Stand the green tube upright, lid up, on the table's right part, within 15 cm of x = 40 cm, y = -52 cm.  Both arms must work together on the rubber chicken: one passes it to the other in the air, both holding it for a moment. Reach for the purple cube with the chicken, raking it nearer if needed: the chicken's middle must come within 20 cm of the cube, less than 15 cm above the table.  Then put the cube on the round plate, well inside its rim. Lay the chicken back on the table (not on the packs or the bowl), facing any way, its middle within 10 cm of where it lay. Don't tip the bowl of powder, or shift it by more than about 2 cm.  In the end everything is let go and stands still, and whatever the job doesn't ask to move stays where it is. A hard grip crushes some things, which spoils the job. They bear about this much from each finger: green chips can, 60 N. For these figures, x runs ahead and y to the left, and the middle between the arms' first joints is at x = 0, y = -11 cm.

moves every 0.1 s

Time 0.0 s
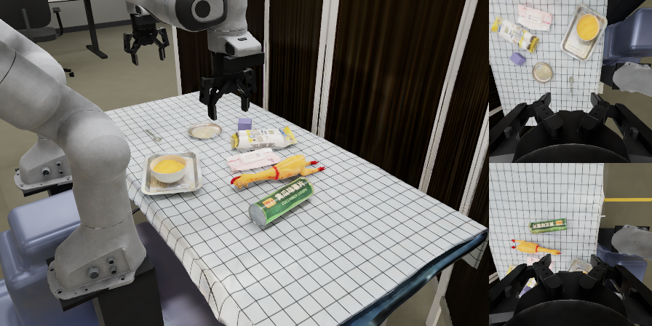C531 R491602474500600499418499442085e394517408 L421600579503600499418502443085e322518511

R504506501500496501500
R508512501500492502500
R516522502501487503500
R521526503501484504500
R522527504500483504500
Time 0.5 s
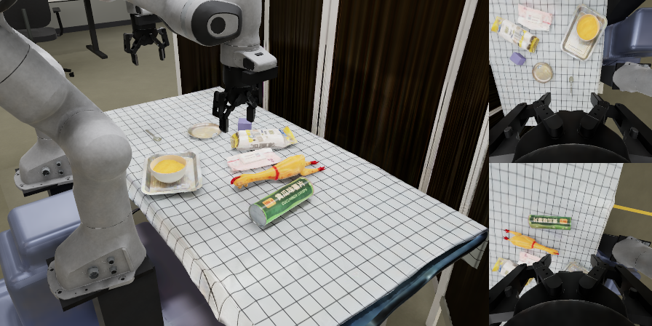C531 R497611474495600499433496426085e403513412 L421600579503600499418502443085e322518511

R522527504500482504500
R521526504501482504500
R521526502501483505500
R521526503500483505500
R521527505501483504500
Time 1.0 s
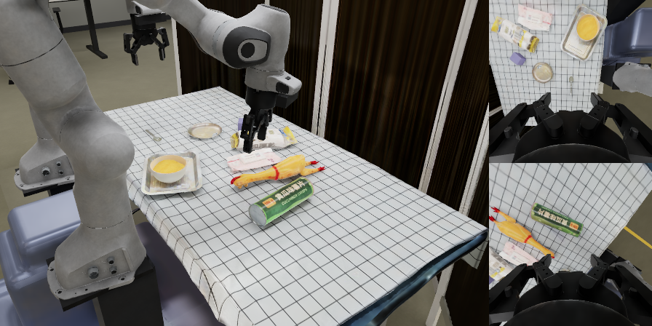C531 R507625475488599496462492408085e422510423 L421600579503600499418502443085e322518511

R521527505501483504500
R521527503501482505500
R521526504501482505500
R521527505501483504500
R520526503501483504500
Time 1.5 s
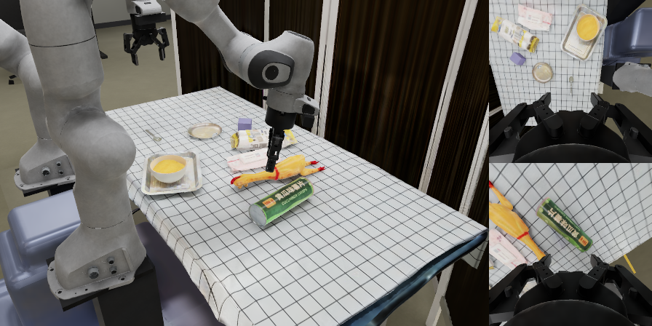C531 R517640477482598492495491400085e439512436 L421600579503600499418502443085e322518511

R519524503501483505500
R517520503501483505500
R514517503500483504500
R510513502500483504500
R509511501500482505500
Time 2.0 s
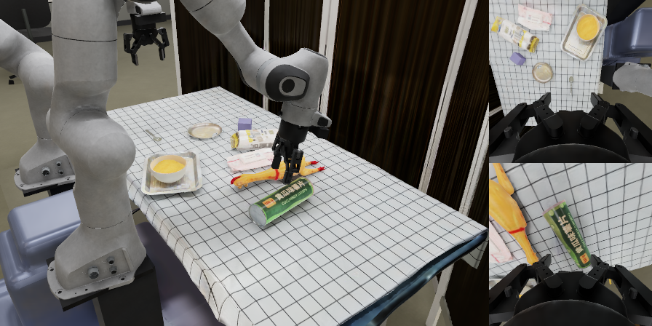C531 R524650478477596486529493405085e451517446 L421600579503600499418502443085e322518511

R508509500500482505500
R508508500500483504500
R504504500500491502500
R503503500500492503500
R504504499501488504500
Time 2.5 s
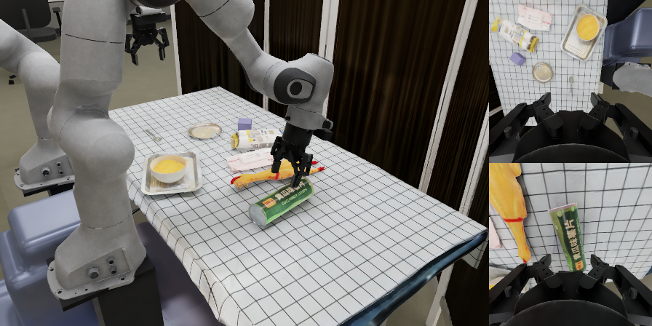C531 R526653478475595481552497415085e455520450 L421600579503600499418502443085e322518511

R505506501500489503500
R505506500500489502500
R504505500500487503500
R504504500500489503500
R503503500500495502500
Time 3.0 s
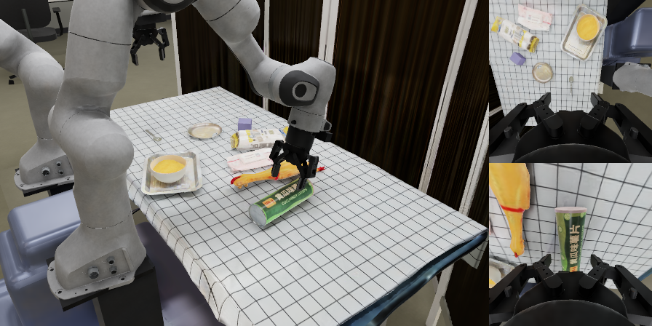C531 R528655478475594477568500427085e459522452 L421600579503600499418502443085e322518511

hold
hold
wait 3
R499513500
R498524500
R498528500
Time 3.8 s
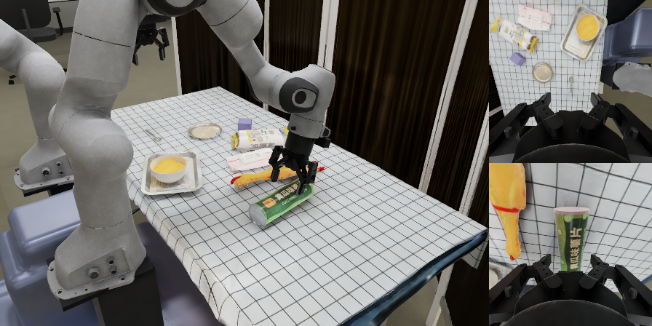C531 R528661478474594476568500427085e461524454 L421600579503600499418502443085e322518511

R499521500
R500513501
R500512501
R500513500
R501510500
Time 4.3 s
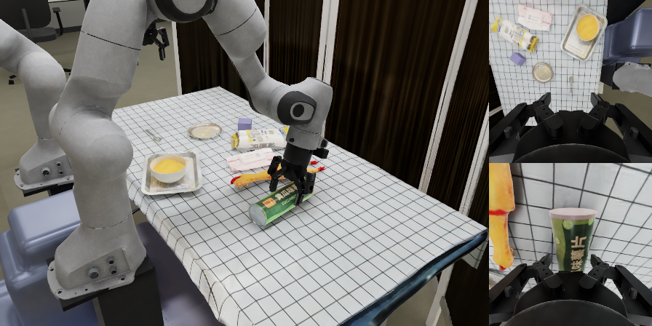C531 R527668478474594477568500427085e464527456 L421600579503600499418502443085e322518511

R501507500
R501507501
R501507501
R501506500500501499460
R501505500500501499460
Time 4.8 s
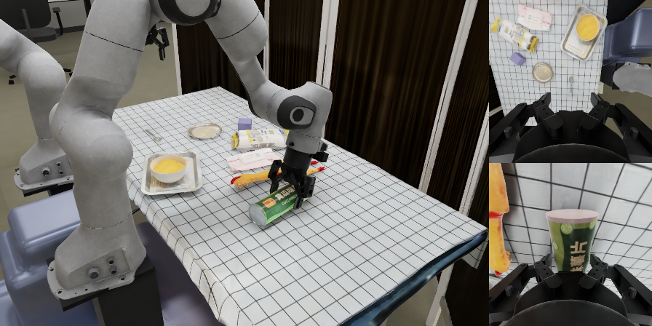C531 R528671478475594477568500427077e466529457 L421600579503600499418502443085e322518511

R501504500500500500460
R500503500500500500460
R501501501500500500460
R501501501500500500460
R501501501500500500460
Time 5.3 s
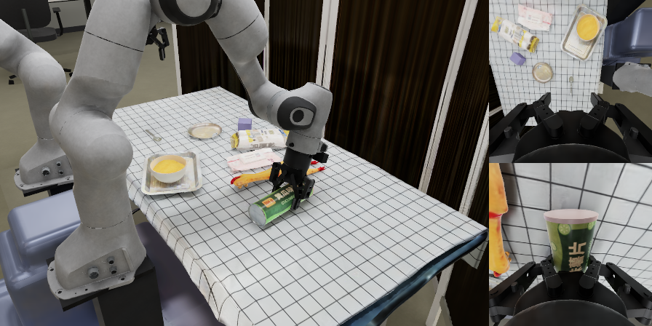C531 R528671478474594477568500427064e465528457 L421600579503600499418502443085e322518511

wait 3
R501495499500501498490 L503502498
R501489498500502496490 L505503497500499500500
R502480492501505491490 L512507492500497499500
R503475485501508487490 L516510489500496499500
R504475482501509484490 L521513486499495499500
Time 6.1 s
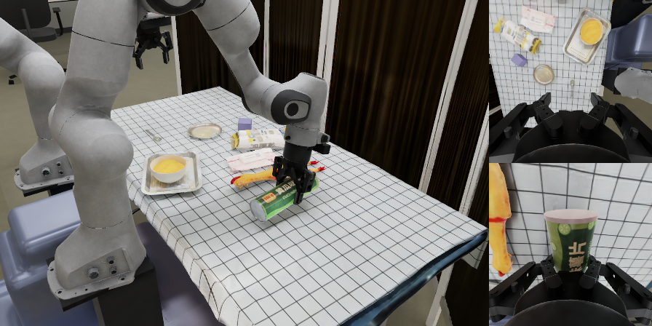C531 R530664475486597480560492420064e459523452 L426603575504600499421502439085e324517512

R503479482500510483490 L523514485499494499500
R503481484500510483490 L524514485499494499500
R503481484500509483490 L524514484500494499500
R504481484501509483490 L524514484500494499500
R504482485501510483490 L524514485500494499500
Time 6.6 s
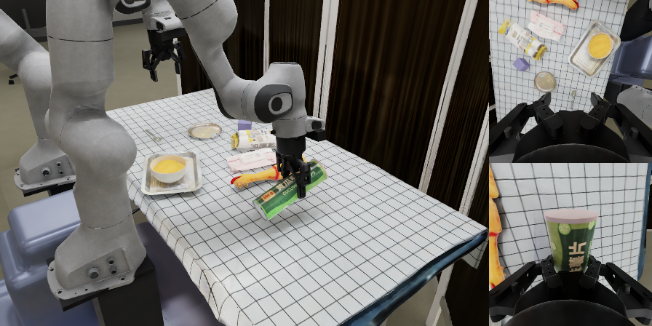C531 R534654467513597482538478410064e448515442 L438611567506600499428503431085e332514515

R503484485501510483490 L523514484499494499500
R503483486501509483490 L523514485499494499500
R503484486501509483490 L523514485499495499500
R503485486501510483490 L524514485500495499500
R504487487501510483490 L522512486500494499500
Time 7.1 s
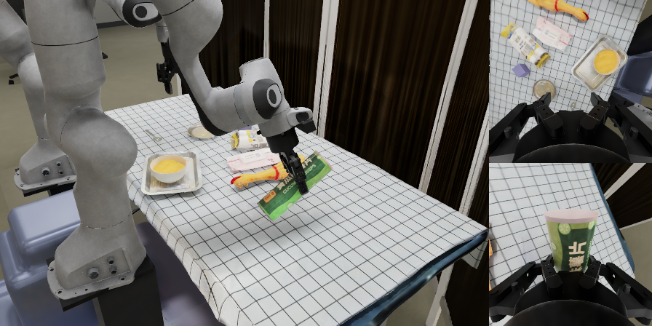C531 R536646460538590479513472405064e441512433 L449618559508600499436504424085e341511519

R504489487501510483490 L520511486500494499500
R503489487501510483490 L517510489499494499500
R503490488501509483490 L516509490499494499500
R503491489501509483490 L513507492499494499500
R503493489501510483490 L510506493500494499500
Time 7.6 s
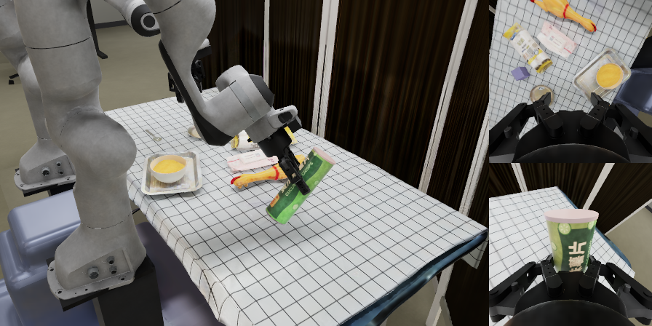C531 R539641454559575471486474404064e438511430 L457622554510600499445504417085e348510522

R503494490501510483490 L508505495500494499500
R502495491501509483490 L507504496500494499500
R502497492500509484490 L506504497499494499500
R502500493500508485490 L506503497499495499500
R502501495501508486490 L506503497500495499500
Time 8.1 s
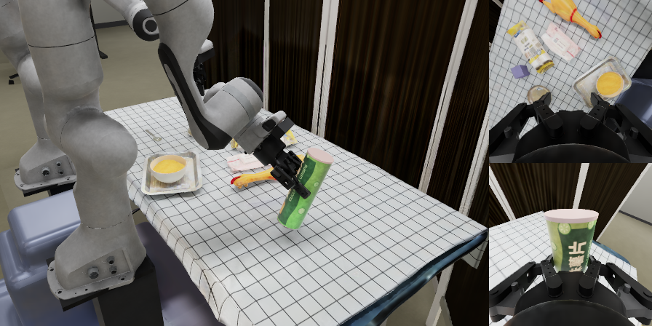C531 R541640449572557460463483409064e439512434 L460624552512599499454505411085e351510522

R501500494501508486490 L506503497500494499500
R501500494501508486490 L505504497500494499500
R501502496501508485490 L505504498500494499500
R501505496500508485490 L505504497499494499500
R502504497500508485490 L505503497499494499500
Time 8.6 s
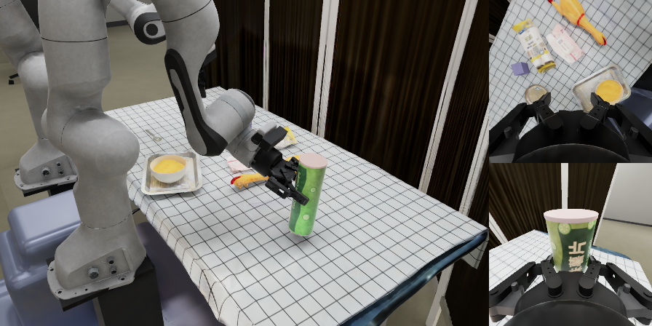C531 R541641446577538449446497416064e444514443 L462625550514599500465505407085e353510522

R501501499501505491490 L503502499500497499500
L502501500
R500496499
R499498498
R499499499
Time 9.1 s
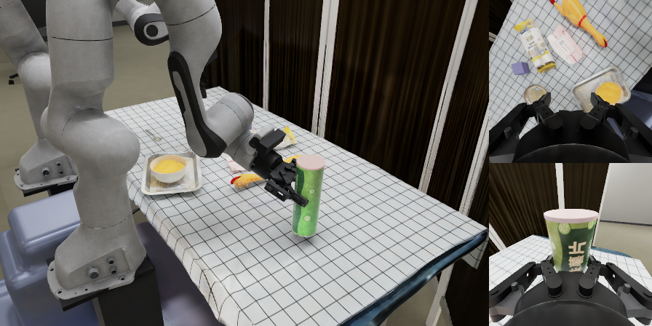C531 R542642446578535447444500417064e447516447 L463626550515599500466505406085e353510522

hold
R501498500
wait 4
R500503500
R500506500
R500508500
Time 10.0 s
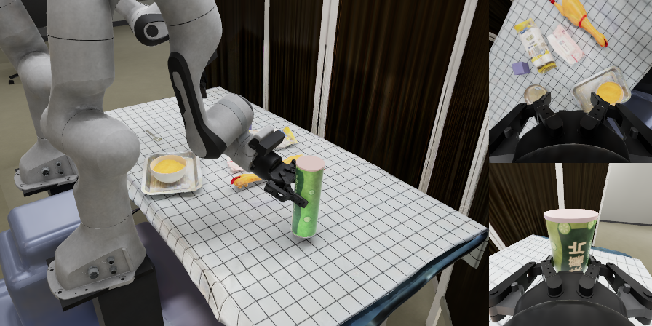C531 R541643445578534447444500417064e447516447 L463626550514599500466505406085e353510522

R501508501
R501507501
R500507501
R500508501
R501508501
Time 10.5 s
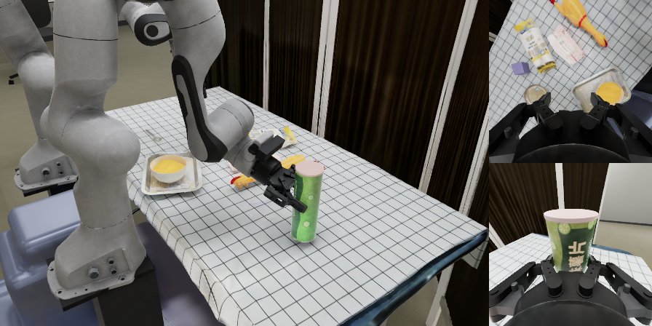C531 R541646445578534447444500417064e449518450 L463626550514599500466505406085e353510522

R501508501
R501507501
R501504501
R501502501
hold
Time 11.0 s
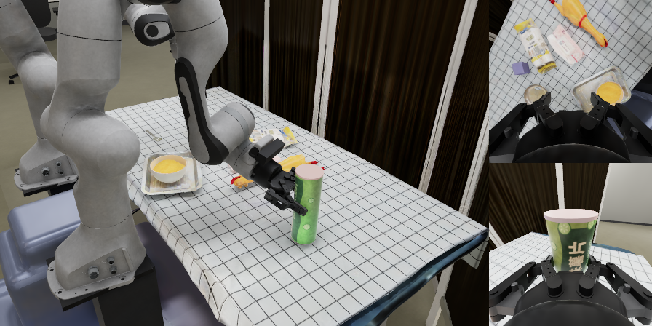C531 R542648446578534447444500417064e451519452 L463626550514599500466505406085e354510523

hold
hold
R499501501500500501521 L505503496500498500465
R498501502500500501521 L510506493499496500465
R494491504502500504521 L519512487499494499468
R490480506504500507515 L523514486500492498477
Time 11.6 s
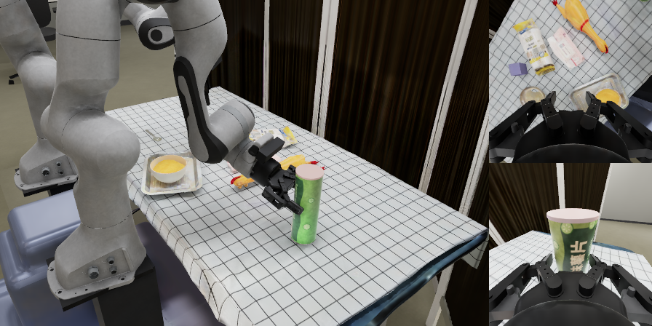C531 R541647447577538448444500417082e449517449 L468629546515599500473505404060e358510525

R486468507506501509506 L522513486500492498486
R484467506507501510500 L517510489500493499495
R484470507507500511500 L515508492500494499500
R490483503504500507500 L510505494500497499500
R490482503504501507500 L510507493500497499500
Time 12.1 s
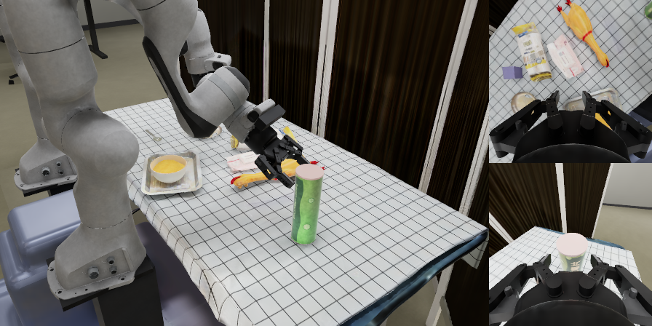C531 R535632451570554453444500417085e431510429 L476634541517599502484504401050e368511530

R487480507505501510500 L512508493500494499500
R485467511508500511500 L517510488500494499500
R493472514509500513500 L521513486500493499500
R500486519510500516500 L523513486500492499500
R513492527510501517500 L525515483500491498500
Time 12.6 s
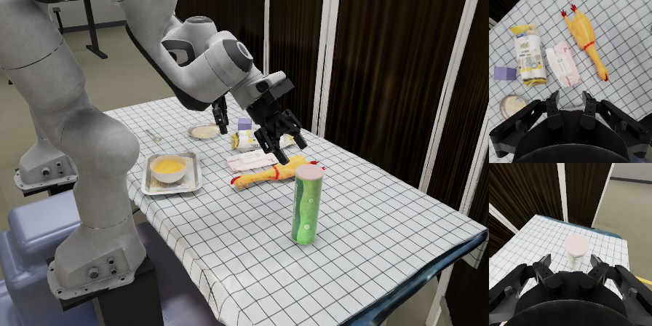C531 R533620459555575463443501418085e423510418 L486640534519598503497504400050e379514535

R517494528510501517500 L525515483499491498500
R516498527511500517500 L524514485500491498500
R515497525511500516500 L525514485500491499500
R512496521511500516500 L525514484500491498500
R509498519511500517500 L525515484500491499500
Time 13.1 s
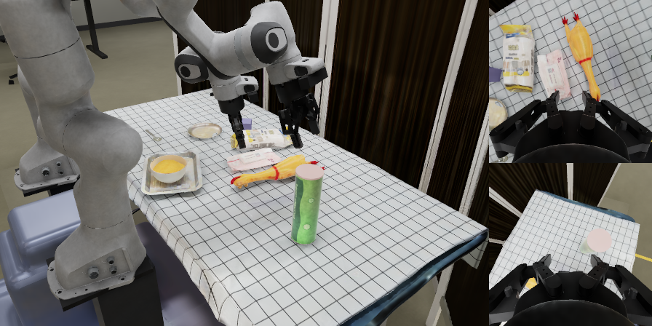C531 R541618471530593480442501419085e432510425 L499648525521598505515502401050e393521540

R507499515511500517500 L524515486500492498500
R506498513511500517500 L524514486501492498500
R504498511511500516500 L522513486501491498500
R504499510510500515500 L519511487500491499500
R502500506507499510500 L512506493500495500500
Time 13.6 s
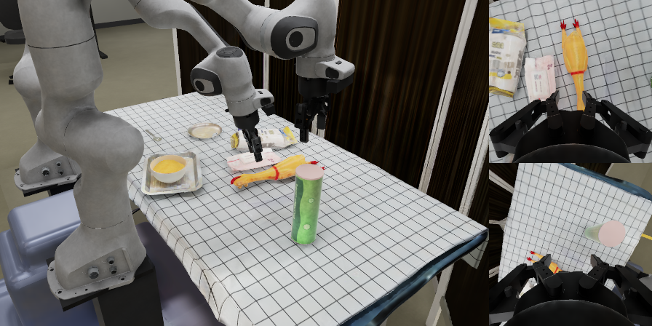C531 R544617477504600497441500419085e439511433 L510655517522597508530501405050e404528537

R502500506506499509500 L509505497500496499500
R500499506507500510500 L509504496500494499500
R502498505507500510500 L510506492500495499500
R502499503504500506500 L507504494
R499500504504500505500 L505502498501498499500
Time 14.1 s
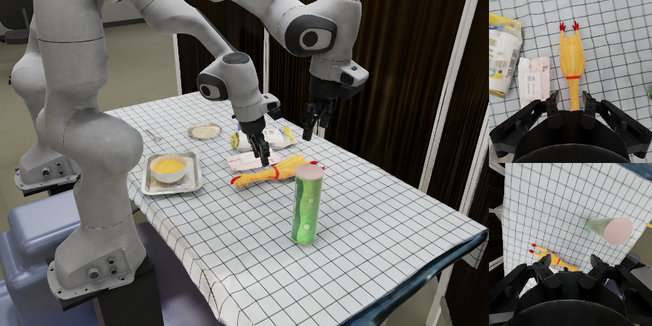C531 R545617479490599507441500419085e444513439 L514657515523597509537500407050e408532536

R499499504504500505500 L504502499501496499500
R502498503505500506500 L505503496500496499500
R502499503504500506500 L506504495500497500500
R501500504504499506500 L506503498500497500500
R501499503503499505500 L505502498
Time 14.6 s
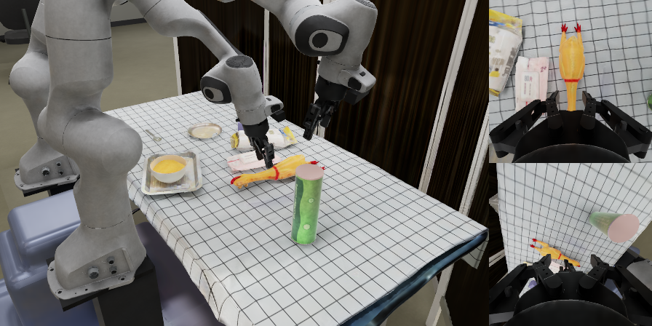C531 R545617480481597513441499419085e448515442 L516659514523597511543500410050e410533535

R500498502502500503500 L502501497
hold
R498500501
R498500501
R498500501
hold
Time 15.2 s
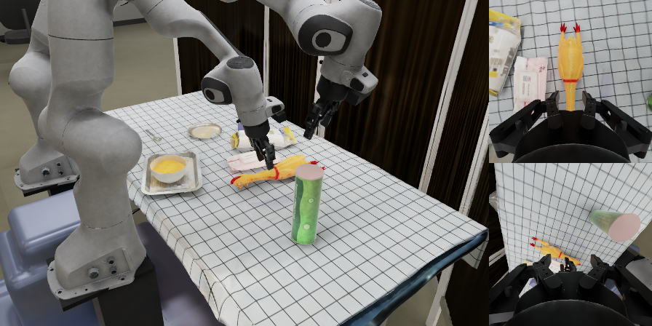C531 R545617481479597514441499419085e449516443 L517659513523597511543500410050e411534534

hold
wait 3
L500510501
L500519501
L501522500
L502517499
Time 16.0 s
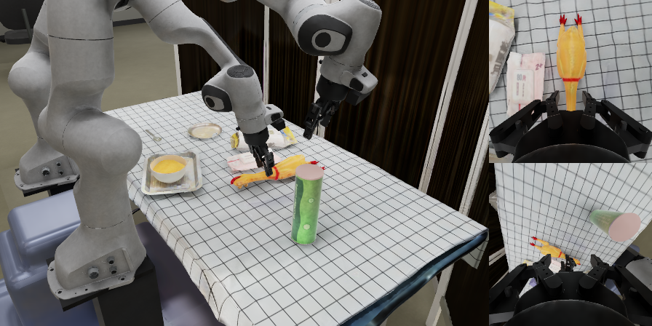C531 R545617481479597515441499419085e449515443 L516666514522597511543500410050e413537534

L502511500
L501510500
L502511500
L502509500
L502507500
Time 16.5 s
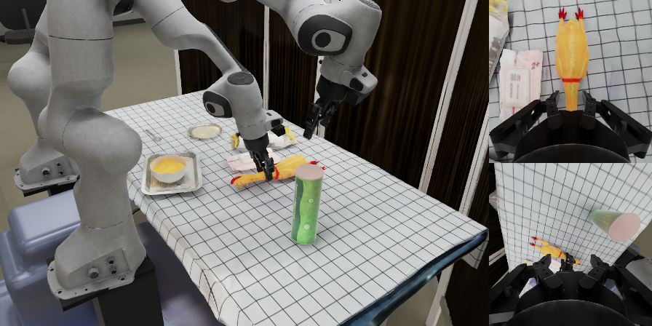C531 R545617481479597515441499419085e449515443 L516670514523597511543500410050e415539533

L501506499
L501506500500500499460
L501506500500500499460
L501505500500500499460
L501503499500500500462
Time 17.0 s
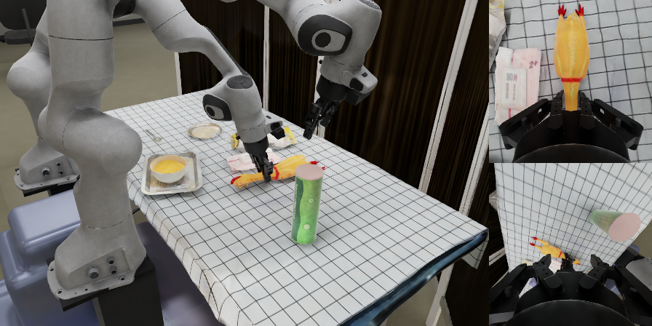C531 R545617481479597515441499419085e449515443 L516672514523597511543500410027e416540533

L501501500500500500470
L501501500500500500475
L501501499500500500475
L501501499500500500475
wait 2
R498502504 L500495500500501500490
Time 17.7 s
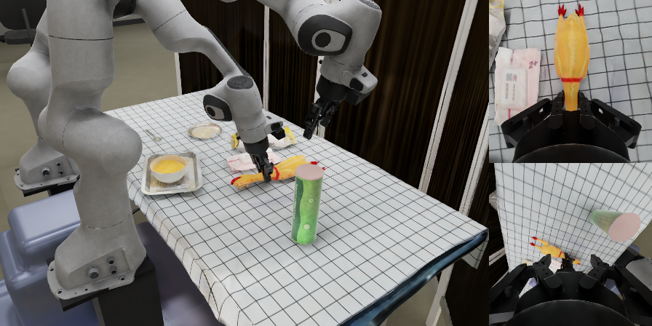C531 R545617481479597515441499419085e449515443 L517672514523597511543500410025e416540533

R497503508 L500488500500503500490
R494506518501501501500 L499474501500506500490
R493508525 L498464502500507500490
R496507518 L497473502500504500490
R496508519501501500500 L494481507500507501490
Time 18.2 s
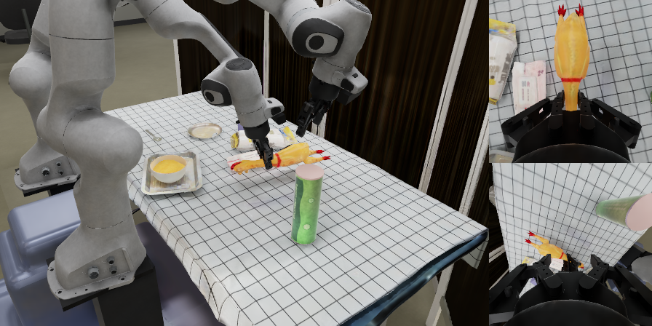C531 R542619490477596516441500420085e449516446 L517660514525596510534501406025e410534535

R493508523502501501500 L493483511499512501490
R491511531501501502500 L492479523499515500490
R491513533 L489482530500517500490
R493511531501501501500 L487491527499518501490
R492510529 L489492526498518500490
